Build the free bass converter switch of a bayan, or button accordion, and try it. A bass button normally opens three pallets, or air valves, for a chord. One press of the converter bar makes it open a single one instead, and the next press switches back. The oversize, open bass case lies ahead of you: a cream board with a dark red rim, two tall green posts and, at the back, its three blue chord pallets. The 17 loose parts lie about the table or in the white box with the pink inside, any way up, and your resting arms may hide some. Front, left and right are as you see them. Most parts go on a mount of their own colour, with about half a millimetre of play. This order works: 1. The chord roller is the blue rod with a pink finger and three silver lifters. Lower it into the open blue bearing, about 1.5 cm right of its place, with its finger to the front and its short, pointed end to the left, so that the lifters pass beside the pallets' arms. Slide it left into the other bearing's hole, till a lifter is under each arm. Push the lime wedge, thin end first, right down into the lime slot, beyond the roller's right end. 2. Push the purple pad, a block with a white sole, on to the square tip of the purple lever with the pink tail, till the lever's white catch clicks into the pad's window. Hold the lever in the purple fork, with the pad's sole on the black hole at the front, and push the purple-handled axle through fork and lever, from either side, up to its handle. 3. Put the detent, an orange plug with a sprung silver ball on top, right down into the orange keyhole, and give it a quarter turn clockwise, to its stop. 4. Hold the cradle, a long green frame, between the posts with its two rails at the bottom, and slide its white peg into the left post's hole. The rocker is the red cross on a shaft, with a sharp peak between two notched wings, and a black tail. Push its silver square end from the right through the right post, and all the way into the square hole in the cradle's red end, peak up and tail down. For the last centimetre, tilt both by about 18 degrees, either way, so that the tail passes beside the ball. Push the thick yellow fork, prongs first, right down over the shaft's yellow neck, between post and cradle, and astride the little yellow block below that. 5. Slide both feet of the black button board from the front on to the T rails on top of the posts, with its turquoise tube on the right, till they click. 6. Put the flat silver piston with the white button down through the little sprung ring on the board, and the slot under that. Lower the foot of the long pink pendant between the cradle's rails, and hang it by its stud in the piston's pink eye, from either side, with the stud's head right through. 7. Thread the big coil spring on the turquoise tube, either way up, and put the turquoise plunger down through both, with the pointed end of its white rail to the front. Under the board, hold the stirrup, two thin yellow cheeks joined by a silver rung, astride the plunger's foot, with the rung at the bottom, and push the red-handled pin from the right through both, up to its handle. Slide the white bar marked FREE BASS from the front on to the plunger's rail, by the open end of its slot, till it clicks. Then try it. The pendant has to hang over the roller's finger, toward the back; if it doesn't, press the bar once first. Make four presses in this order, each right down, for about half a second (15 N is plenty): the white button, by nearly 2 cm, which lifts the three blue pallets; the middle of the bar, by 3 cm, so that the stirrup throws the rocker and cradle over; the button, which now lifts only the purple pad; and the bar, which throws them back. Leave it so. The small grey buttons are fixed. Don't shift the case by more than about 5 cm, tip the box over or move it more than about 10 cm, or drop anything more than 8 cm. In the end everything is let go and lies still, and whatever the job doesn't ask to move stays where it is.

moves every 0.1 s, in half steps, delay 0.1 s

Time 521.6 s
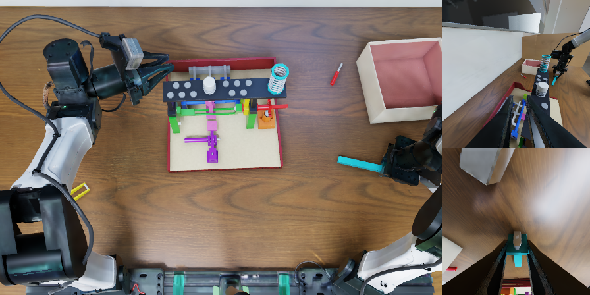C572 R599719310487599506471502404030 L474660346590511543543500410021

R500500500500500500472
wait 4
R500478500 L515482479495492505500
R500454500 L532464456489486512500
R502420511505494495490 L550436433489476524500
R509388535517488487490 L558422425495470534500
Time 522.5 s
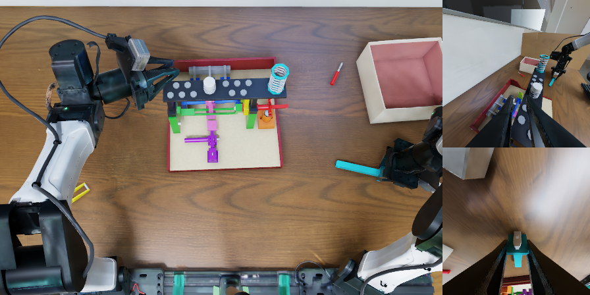C572 R597717306483599500471495405030 L478658340588518543546490412021

R508358549528476477490 L570418460498464545500
R501346551531466472490 L580412501502458554500
R492340545532456466490 L545438526507464541500
R487336538533450464490 L502468535511468525500
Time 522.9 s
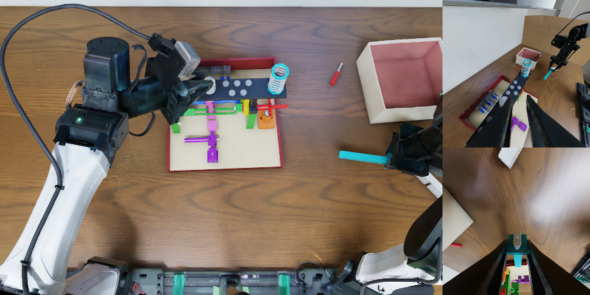C572 R594699311489599505481503402030 L495645329578540548554494416021

R479334538536442459490 L476504534503476513500
R474334541539436455490 L483508523501484506500
R465340548542432450490 L491498512502492502500
R460344551542428448490 L494496507
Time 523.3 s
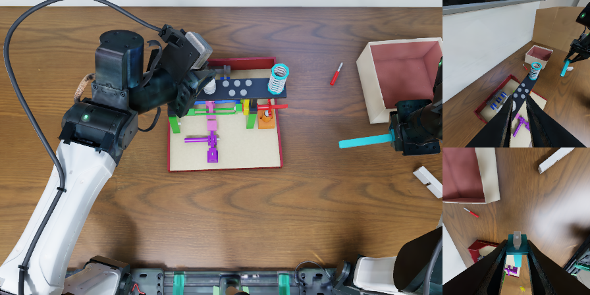C572 R588677317502598520513519403030 L495644332569544557563501422021

R454348551543428446490 L497494505
R452348551543430444490 L499494504
R444350549545434444490 L500494502
R442348549549436443490 L500496502
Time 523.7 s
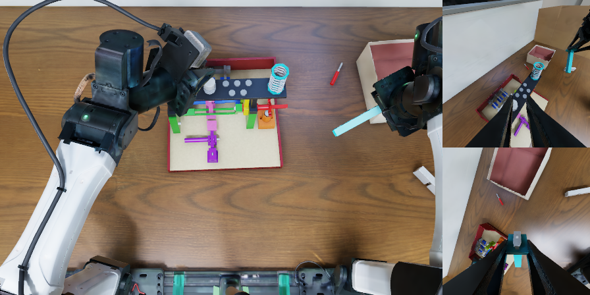C572 R578658326512590541553529421030 L494644333568544558564502424021

R437348543553440446490
R433346534552444448490
R427346525554448451490
R424348520556452451490
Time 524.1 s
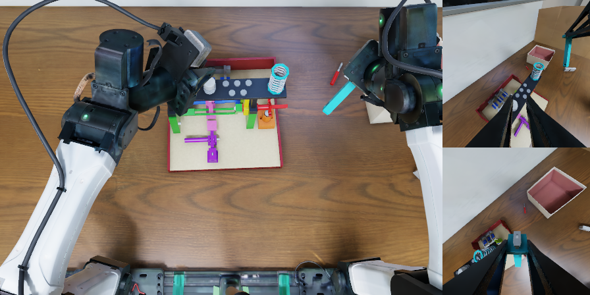C572 R563640336512574566583529452029 L494643333568544558565502424021

R417358512557454453490
R412364507559456454490
R413404503559464458490
R420448503554470461490
